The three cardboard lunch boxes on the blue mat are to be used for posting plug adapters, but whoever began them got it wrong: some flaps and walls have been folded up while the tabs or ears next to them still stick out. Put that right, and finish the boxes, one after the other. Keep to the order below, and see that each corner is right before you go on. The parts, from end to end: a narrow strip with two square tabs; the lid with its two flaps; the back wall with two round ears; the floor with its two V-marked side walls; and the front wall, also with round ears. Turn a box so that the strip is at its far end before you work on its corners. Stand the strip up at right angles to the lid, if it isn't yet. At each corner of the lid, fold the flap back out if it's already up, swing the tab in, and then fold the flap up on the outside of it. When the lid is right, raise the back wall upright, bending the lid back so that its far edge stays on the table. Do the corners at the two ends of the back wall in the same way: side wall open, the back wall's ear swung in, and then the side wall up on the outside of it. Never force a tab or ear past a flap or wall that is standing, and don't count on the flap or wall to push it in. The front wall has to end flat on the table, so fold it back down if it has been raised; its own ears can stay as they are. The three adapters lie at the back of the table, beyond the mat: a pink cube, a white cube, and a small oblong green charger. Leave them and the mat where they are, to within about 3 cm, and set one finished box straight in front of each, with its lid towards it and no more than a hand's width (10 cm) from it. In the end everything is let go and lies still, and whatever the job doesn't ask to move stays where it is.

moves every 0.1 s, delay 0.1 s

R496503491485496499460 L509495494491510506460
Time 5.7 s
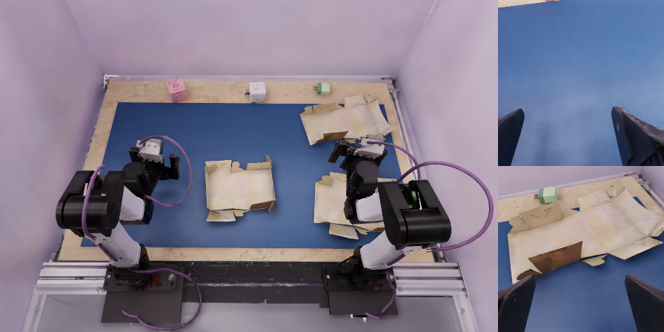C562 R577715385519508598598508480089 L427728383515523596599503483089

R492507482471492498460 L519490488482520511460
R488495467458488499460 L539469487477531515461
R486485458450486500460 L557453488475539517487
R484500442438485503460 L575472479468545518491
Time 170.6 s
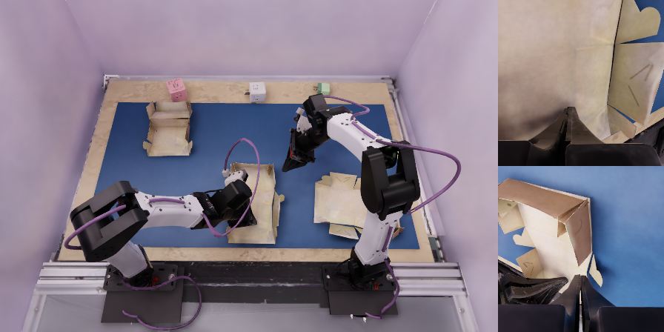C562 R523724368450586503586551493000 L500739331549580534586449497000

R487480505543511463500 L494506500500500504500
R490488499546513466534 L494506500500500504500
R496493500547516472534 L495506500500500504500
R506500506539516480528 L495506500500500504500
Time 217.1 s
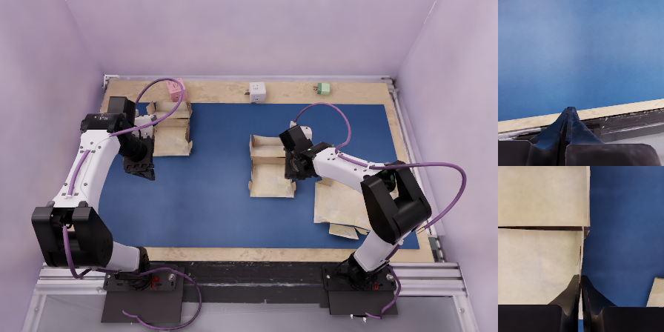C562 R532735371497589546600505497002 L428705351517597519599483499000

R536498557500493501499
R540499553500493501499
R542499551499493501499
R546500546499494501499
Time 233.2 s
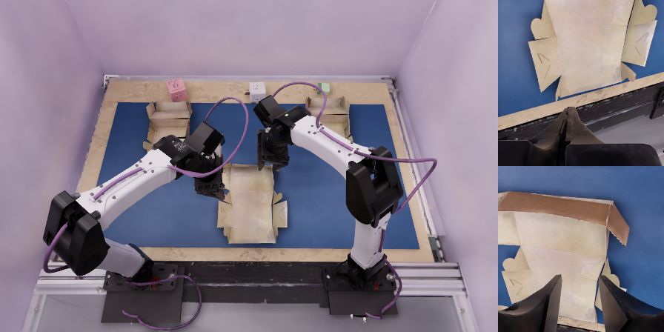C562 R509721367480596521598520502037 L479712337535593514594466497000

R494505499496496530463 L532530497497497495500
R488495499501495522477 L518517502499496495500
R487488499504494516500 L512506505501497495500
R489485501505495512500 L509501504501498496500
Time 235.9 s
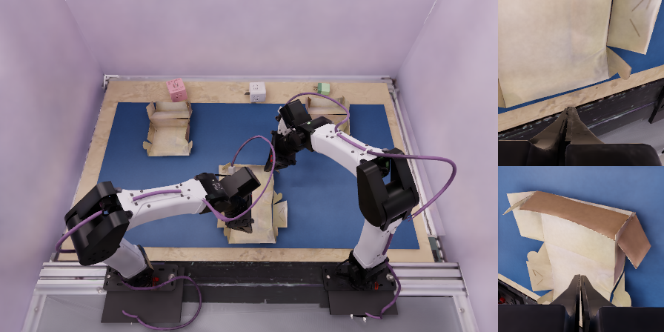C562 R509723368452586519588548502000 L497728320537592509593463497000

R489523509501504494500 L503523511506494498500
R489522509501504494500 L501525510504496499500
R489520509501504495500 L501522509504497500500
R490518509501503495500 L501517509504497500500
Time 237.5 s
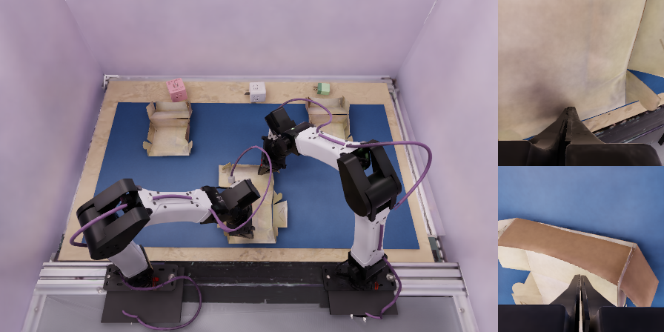C562 R504734371461590521592540499000 L498740320538592512592462500000

L497505505502498501500
L497505505502498501500
L497505505502498502500
L497505505502498502500
R501500507503502498500 L497505505502498502500
R502500514507504497500 L496505505502498502500
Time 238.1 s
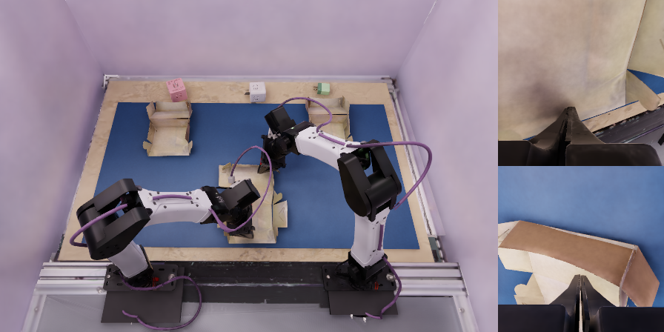C562 R504734372461590522592540499000 L498740320538592512592462500000

R501499516509504496500 L497505505502498502500
R500499515509504496500 L497505505502498502500
R499499510506503497500 L497505505502498502500
R500500507505502498500 L497505505502498502500
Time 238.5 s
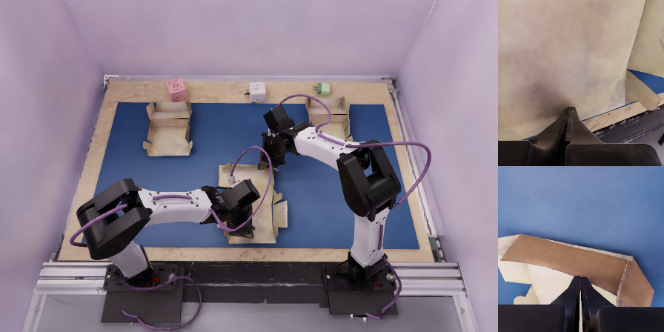C562 R504734376465589529593537498000 L498740320538592512592462500000

R500500505503501499500 L497505505502498502500
R501500504 L497505505502498502500
L497505505502498502500
L497505505502498502500
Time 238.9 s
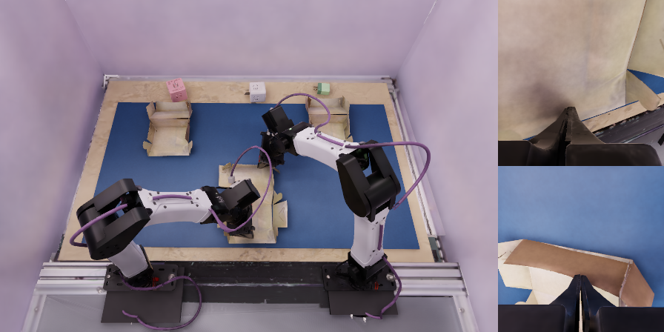C562 R504734377466589532593536498000 L498740320538592512592462500000

L497505505502498502500
L496505505502498502500
L497505505502498502500
L497505505502498502500
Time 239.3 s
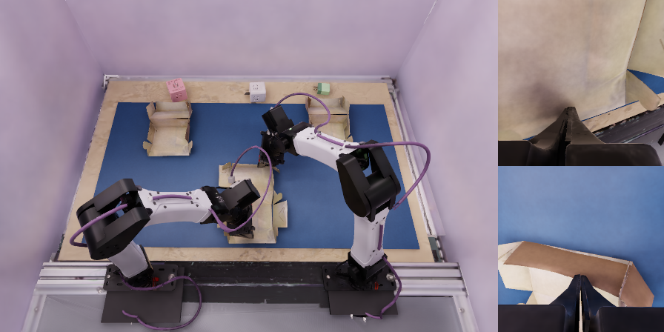C562 R504734377466588533593536498000 L498740320538592512592461500000

L497505505502498502500
L497505505502498502500
L496505505502498502500
L497505505502498502500
L497505505502498502500
L497505505502498502500
L496505505502498502500
L497505505502498502500
L496505505502498502500
L497505505502498502500
L496505505502498502500
L496505505502498502500
L496505505502498502500
L497505505502498502500
L497505505502498502500
L497505505502498502500
L497505505502498502500
R499499486493496504500 L496505505502498502500
R498498474487491508500 L496505505502498502500
R502497466481488511500 L496505505502498502500
R507496462478486514500 L496505505502498502500
R513498466478488514500 L497505505502498502500
R514500468478490514500 L496505505502498502500
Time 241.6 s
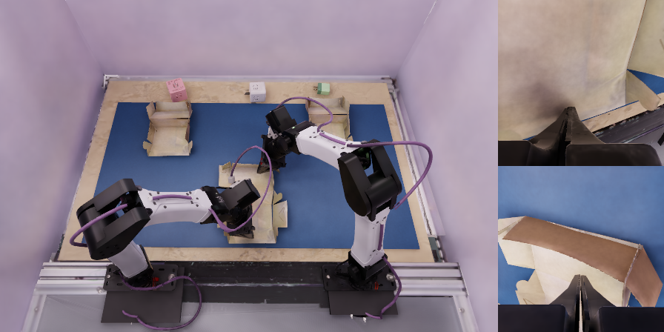C562 R504733371456588518590544501000 L498740320538592512592461500000

R510502473481491511500 L497505505502498502500
R507504476484493509500 L497505505502498502500
R503503481488495506500 L497505505502498502500
R501500486492496505500 L496505505502498502500
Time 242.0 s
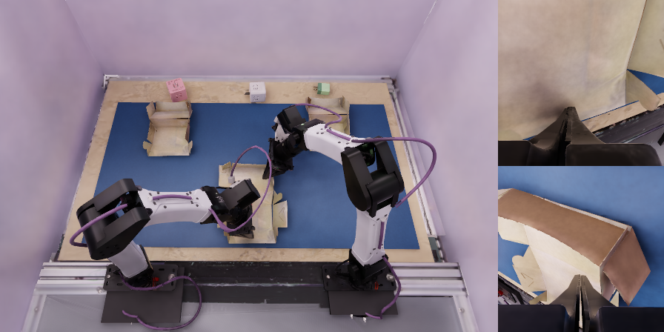C562 R508734366449586503586551500000 L498740320538592512592461500000

R501498490494497504500 L496505505502498502500
R501499491494498503500 L496505505502498502500
R502499492494499503500 L496505505502498502500
R502499492494499502500 L496505505502498502500
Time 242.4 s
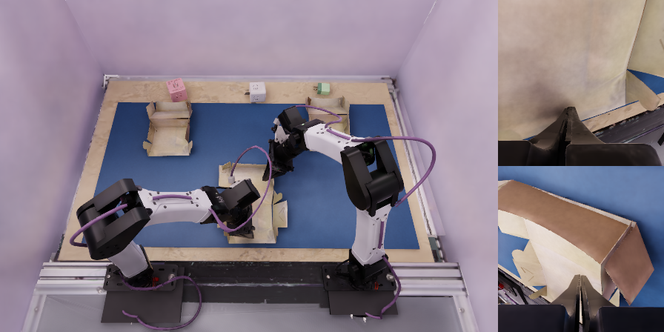C562 R508734365447585501585553500000 L498740320538592512592461500000

R502500494495499502500 L496505505502498502500
R501500496497499501500 L496505505502498502500
R500499498 L497505505502498502500
R499498500 L497505505502498502500
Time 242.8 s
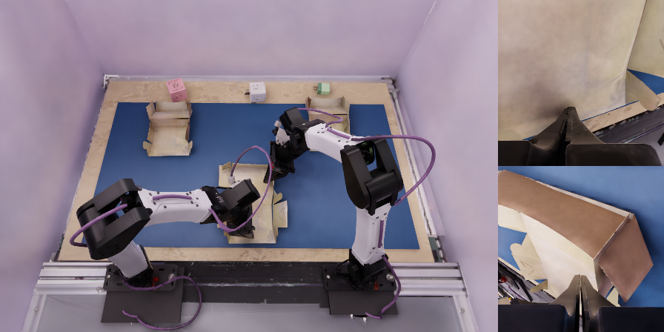C562 R508734363446584496584554498000 L498740320538592512592461500000

R499498502 L496505505502498502500
R499498502 L496505505502498502500
R499498502 L496505505502498502500
R499498502 L496505505502498502500
R499498502 L496505505502498502500
R499498502 L497505505502498502500
R499498502 L496505505502498502500
R499498502 L496505505502498502500
R499498502 L496505505502498502500
R499498502 L496505505502498502500
R499498502 L496505505502498502500
R499498502 L496505505502498502500
R499498502 L496505505502498502500
R499498502 L496505505502498502500
R499498502 L496505505502498502500
R511500499499498499500 L496505505502498502500
R523501496498496498500 L497505505502498502500
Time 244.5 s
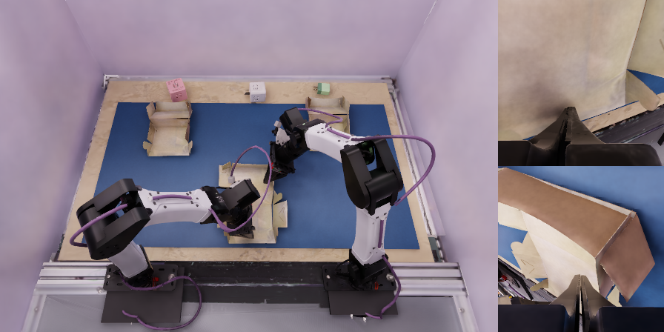C562 R508734363445584496584555498000 L498740320538592512592461500000

R534502495497496497500 L497505505502498502500
R540503496496496497500 L496505505502498502500
R540502497497497499500 L496505505502498502500
R537500498499496501500 L496505505502498502500
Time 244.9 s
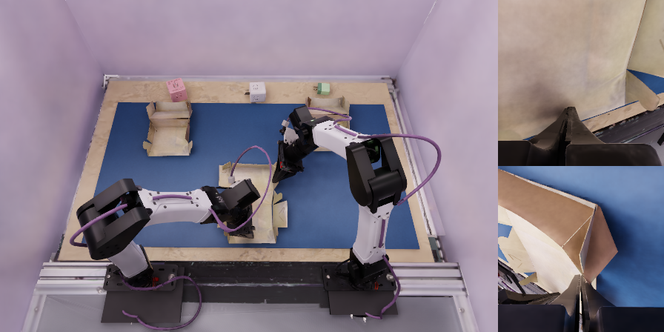C562 R517735363447585494585553499000 L498740320538592512592461500000

R535498514505499505500 L496505505502498502500
R534496528510502508500 L496505504502498502500
R522493540513509510500 L496505504502498502500
R509490548514514510500 L496505504502498502500
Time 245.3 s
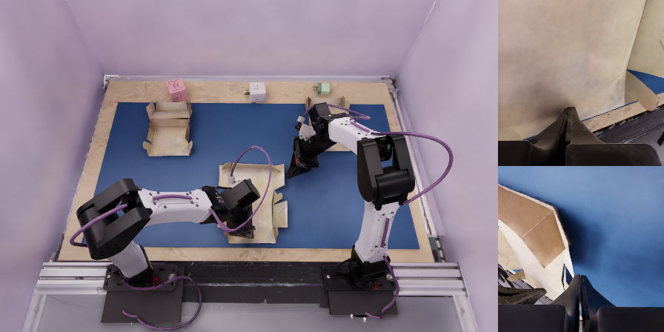C562 R527735368446584497584554499000 L498740320538591512592461500000

R489492535511510507500 L496505504502498502500
R475495521507507503500 L496505504502499502500
R468500503503502499500 L496505504502499502500
R466504490500498495500 L496505504502499502500
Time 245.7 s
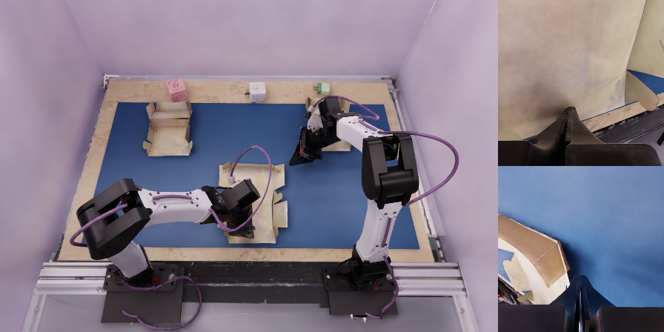C562 R528733379443581513581558496000 L498740320538591512592461500000

R472505486498498495500 L496505504502498502500
R480504487497500496500 L496505504502499502500
R484502494498502498500 L496505504502499502500
R483500498500502499500 L496505504502499502500
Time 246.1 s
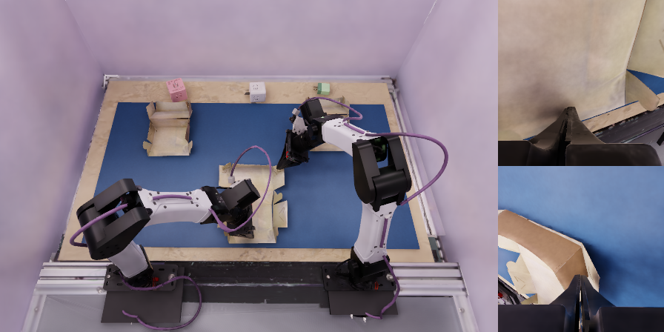C562 R519734375445583510583556499000 L498740320538591512592461500000

R482499499 L496505504502499502500
R481499501502501501500 L496505504502499502500
R487499502 L496505504502498502500
R492499504502502501500 L496505504502498502500
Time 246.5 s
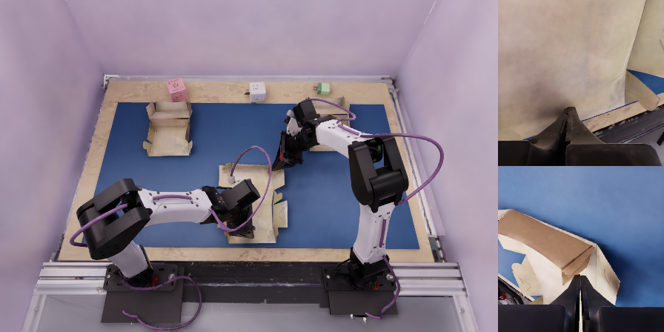C562 R515734374445583510583556498000 L498740320539591512592461500000

R515497493497496504500 L496505504502499502500
R535496482493491507500 L496505504502499502500
R548497481492492506500 L496505504502499502500
R556498485492495504500 L496505504502499502500
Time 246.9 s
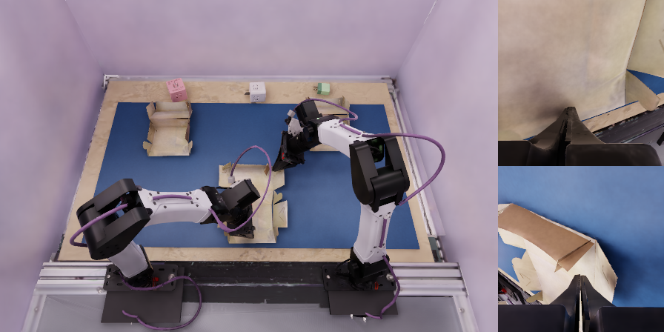C562 R518733373442581507581558499000 L498740320539591512592461500000

R536499486494496503500 L496505504502499502500
R515498485496495503500 L496505504502499502500
R501498487497495503500 L496505504502499502500
R495497489498496503500 L496505504502499502500
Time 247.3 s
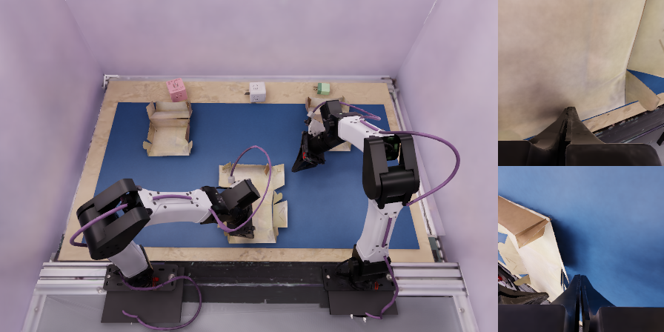C562 R531733373442581504581558496000 L498740320539591512592461500000

R496498491498497503500 L496505504502499502500
R496498492498497503500 L496505504502499502500
R496498493498498502500 L496505504502498502500
R497499494 L496505504502499502500
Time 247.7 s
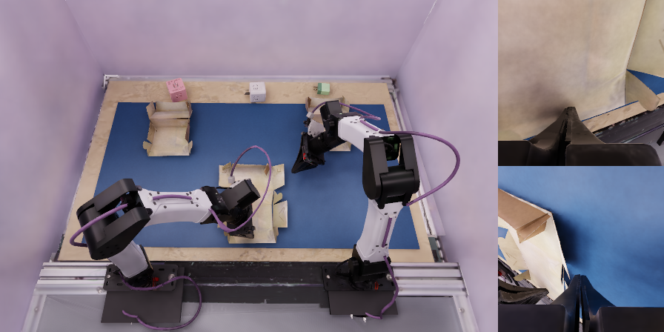C562 R531733371440580502580560497000 L498740320539591512592461500000

R498500496 L496505504502499502500
R499500497 L496505504502499502500
L496505504502499502500
L496505504502499502500
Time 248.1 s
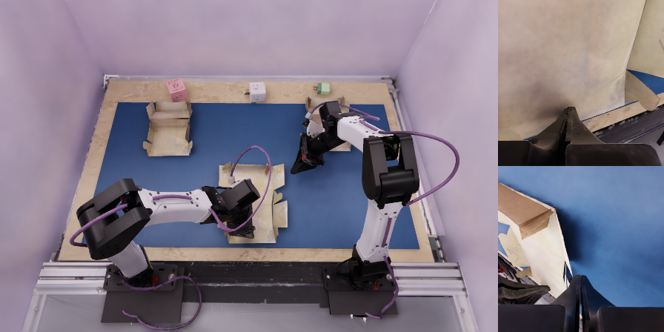C562 R530733370439580500579561498000 L498740320539591512592461500000

L496505504502499502500
R507510499500502489500 L496505504502499502500
R514520499500504477500 L496505504502498502500
R506523500502504473500 L496505504502498502500
R499522501504505473500 L496505504502499502500
R490515503505504480500 L496505504502499502500
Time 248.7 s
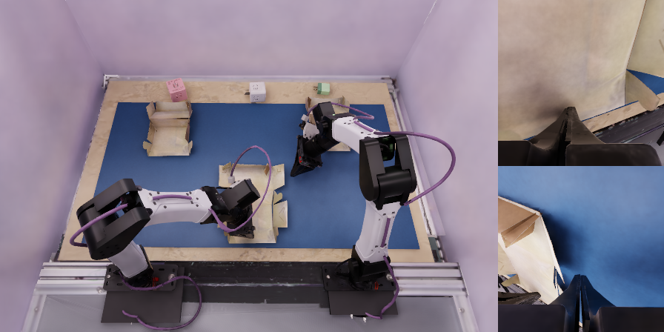C562 R530736369451587500587549499000 L498740320539591513592461500000

R486510506506504487500 L496505504502499502500
R484501507504505499500 L496505504502499502500
R482493508502505509500 L496505504502499502500
R483489509500505513500 L496505504502499502500
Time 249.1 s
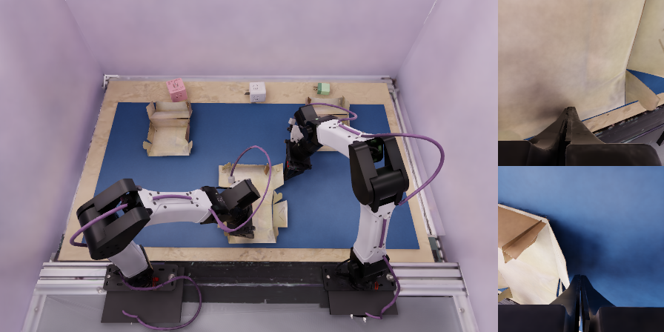C562 R524738368459591501591541501000 L498740320539591513592461500000

R482487508500504515500 L496505504502499502500
R484489507500503512500 L495505504502499502500
R486491507501503509500 L495505504502499502500
R491494506501502506500 L496505504502499502500
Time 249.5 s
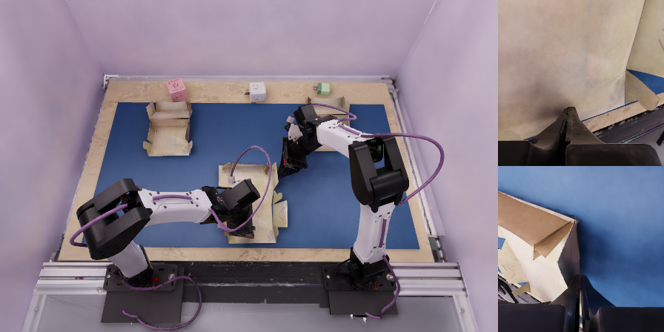C562 R519736368449586500586551500000 L498740320539591513592461500000

R495496507501503504500 L495505504502498502500
R498498507502503502500 L495505504502498502500
R499498507502503502500 L496505504502499502500
R499499507502503501500 L495505504502499502500
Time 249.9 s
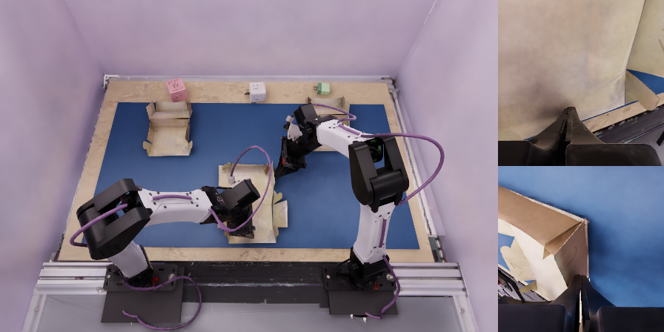C562 R517735368446584500584554499000 L498740320539591513592461500000

R500499506 L495505504502499502500
R500499505 L495505504502499502500
R501500503 L496505504502499502500
R501500502 L495505504502498502500
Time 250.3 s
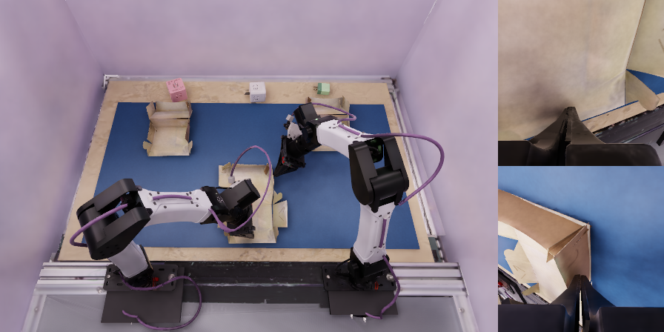C562 R516735369445583502583555498000 L498740320539591513592461500000

L495505504502498502500
L495505504502499502500
L495505504502499502500
L495505504502499502500
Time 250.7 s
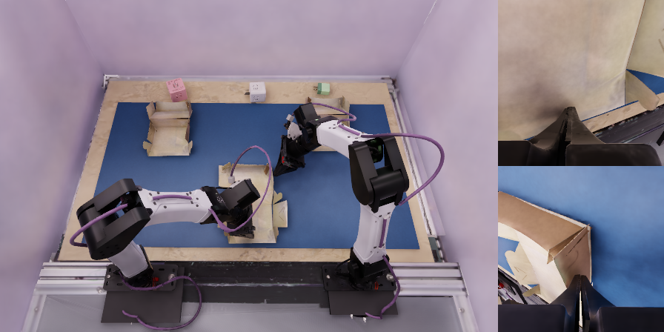C562 R516734369445583503583555498000 L498740320539591513592461500000

L495505504502499502500
L495505504502498502500
L496504504502498502500
R509493495498499499500 L489497500500499505500
R517486490495499498500 L483489496499499508500
R518472492496499498500 L485472498499499508500
R517462497 L487454499500499506500
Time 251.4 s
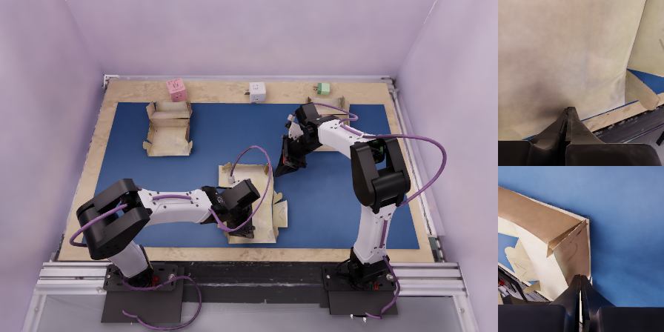C562 R518733368446584501584554497000 L497740320537592512593463501000

R510458504500501499500 L496442501501500502500
R506458507501502498500 L501437501501500498500
R499463493500504494500 L498443509501505497500
R493467480499507490500 L493449517500509497500
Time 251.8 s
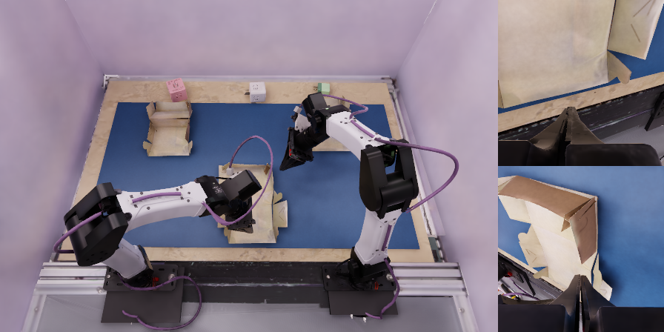C562 R521722369446584502584554496000 L497726321536593513593464501000

R478475459503507488500 L487456543501509495500
R463482442507506487500 L485459564501509493500
R461501430507504488500 L484474579503508491500
R466516433507504489500 L486489584504508490500
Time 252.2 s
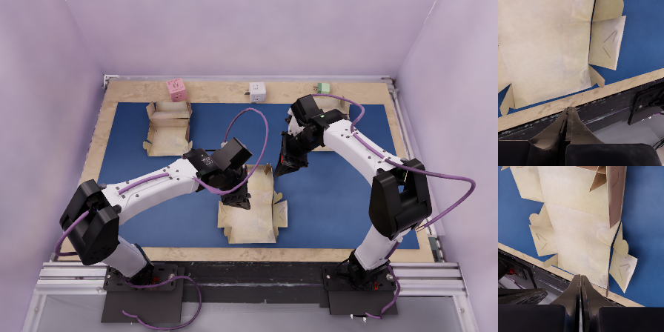C562 R513712354453588507588547498000 L494714338541590515591459501000

R480528455505505491500 L487507571504508491500
R490533472503506492500 L491514563505508490500
R496523494503506495500 L497513543505508491500
R498513505503506496500 L500510529505507491500
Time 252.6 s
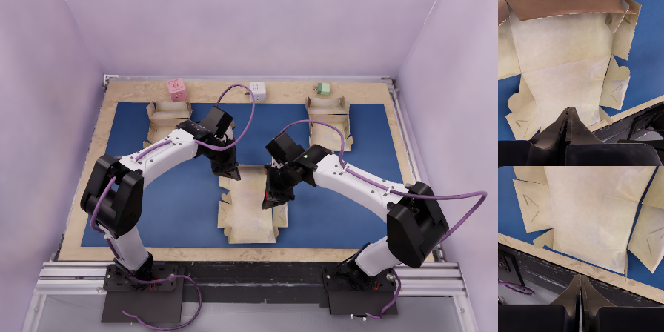C562 R506719334460591508592540501000 L487722360544589514590456503000

R497504509504504498500 L505499516505507492500
R497503508503503499500 L507491510505506493500
R498503506503502499500 L506490505504505495500
R498503505502501498500 L505490503503504496500
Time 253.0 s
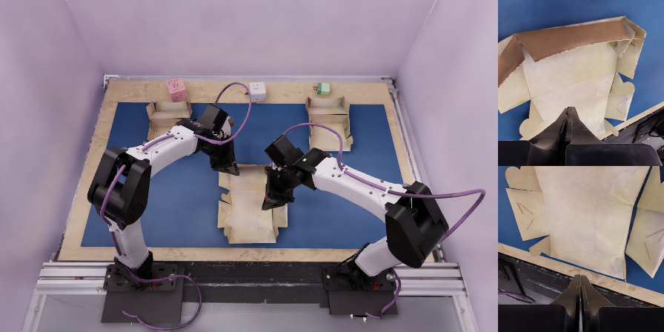C562 R506720335461592511592539498000 L487725365547587514588452500000

R499503503 L504491502503504496500
R500503502 L504491502502504497500
R500503502 L503491502502503497500
R500502502 L502492502502502498500
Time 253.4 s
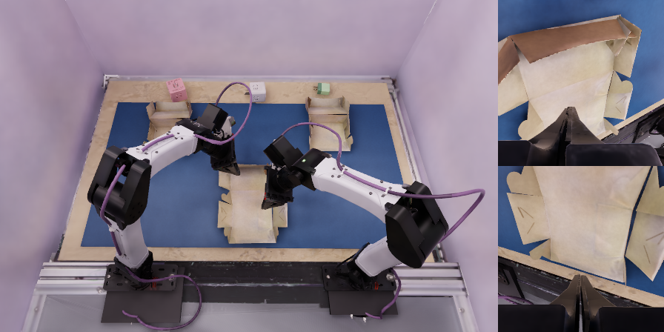C562 R506720336462592513592538498000 L487725365549586514587451498000

R499502501 L501493503
L501493503
L501494503
R499498501 L501495502
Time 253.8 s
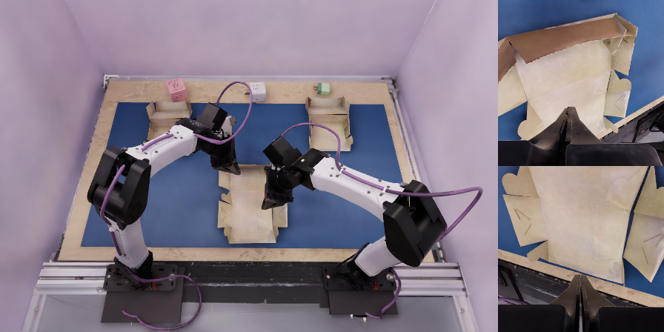C562 R506721336463592512593537497000 L488724365550585514586450496000

R499497501 L500497500
R499497501 L499498500
R499498501 L500498500
L499498500
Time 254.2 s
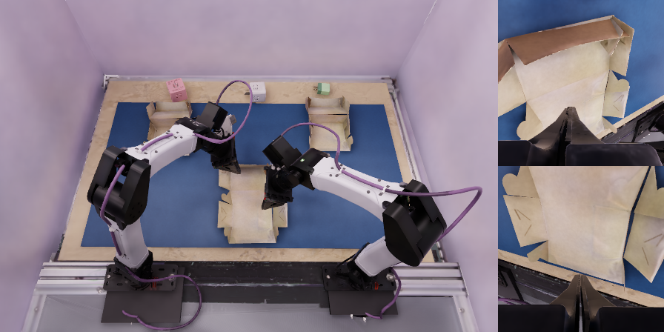C562 R506721336463592512593537498000 L488723366550585514586450496000

hold
L500498500
hold
hold
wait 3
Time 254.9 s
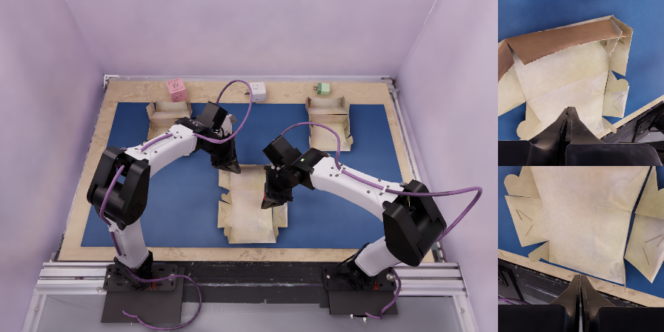C562 R506721336463592512593537498000 L488723366551585514586449495000

hold
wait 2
R486501499514507506500 L489495502498503497500
R472501497527513512500 L479490505496505493500
R467511492526511514500 L461492520495502490500
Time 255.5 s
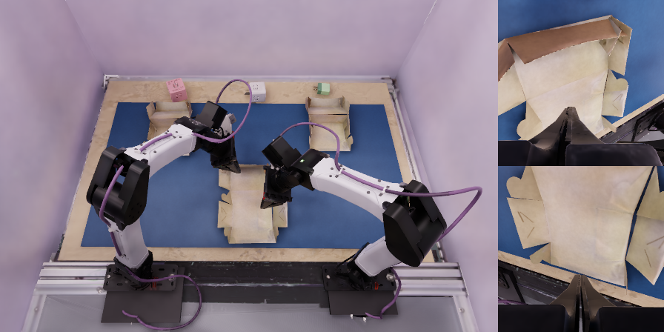C562 R504722336462591517592538498000 L487722366552585514586449496000

R468515494520508514500 L449497531494499488500
R478522510513508510500 L457507526494500490500
R489531512508508506500 L470517516493501493500
R497536507504505502500 L491527503494505495500
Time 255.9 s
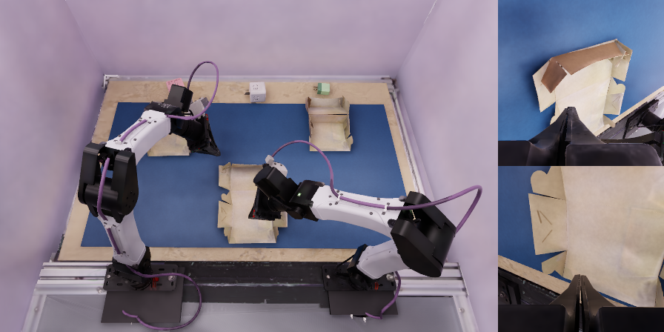C562 R497726331455583532588547503000 L472717378558580518581441501000

R501534502502504501500 L504529497497506496500
R501527502502503501500 L507533495497506497500
R501522501502502501500 L506541493497505498500
R503519500 L504543490495504498500
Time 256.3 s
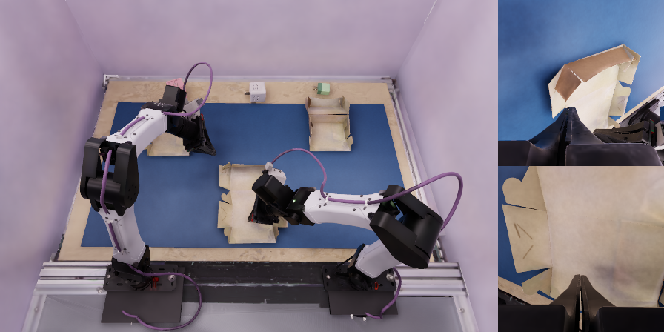C562 R496736332456583535588547500000 L468721381560578517579439501000

R505518499502501499500 L503542487493503499500
R506515498 L503530490495503499500
R505511499 L505522492497503498500
R505509498 L504519492497503498500
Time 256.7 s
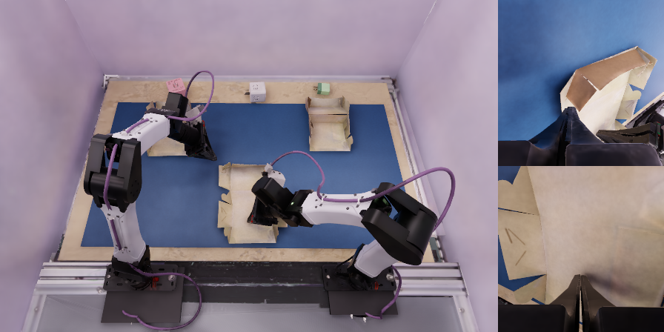C562 R496739332456583535588547500000 L468728380560579514579439503000

R506509497 L504519490496503498500
R506509497 L504519489495503499500
R507509497 L504519489495503499500
R506508497 L503517490495503499500
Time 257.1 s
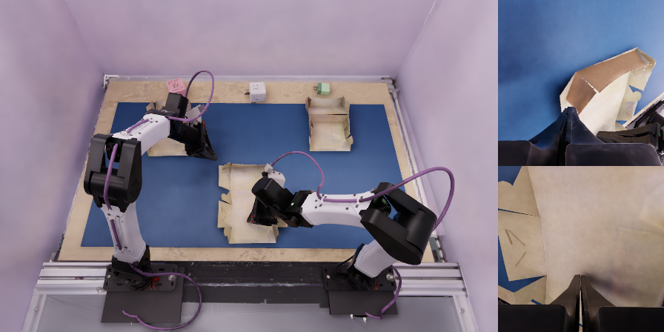C562 R496740332456582536588547500000 L468729380561578515579439502000

R504505499 L502512493497502499500
R505505498 L502504496
R505505498 L502499499
R506505498 L501497501
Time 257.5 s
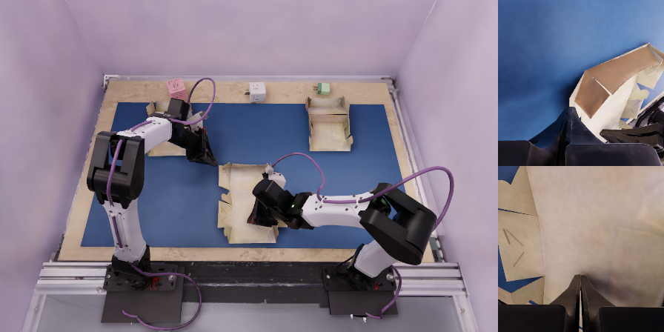C562 R496740332455581537588548501000 L469733378561578510578438503000

R506505498 L501497501
R506505498 L500497501
R506505498 L500497501
R506505498 L500498501
R506505498 L500498501
R506505498 L500498501
R506505498 L500498501
R506505498 L500498501
R506505498 L500498501
R506505498 L500498501
R506505498 L500498501
R506505498 L500498501
R506505498 L500498501
R506505498 L500498501
R506505498 L508502498500499505500
R506505498 L515506494499499509500
R506505498 L521506493499499509500
